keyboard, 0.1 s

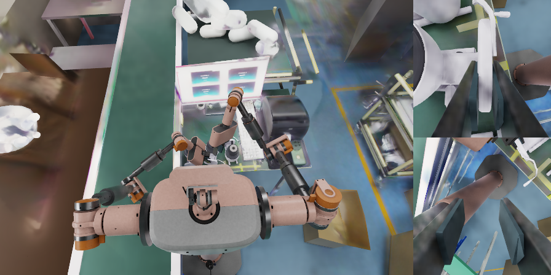R 28 1018 509, -22 91 -35, 69 40 61, 31. L -21 1229 556, 52 85 -7, -15 1 -99, 8. Camera 1309, -2 87 50, 100 3 0

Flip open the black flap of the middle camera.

L> f1 x8
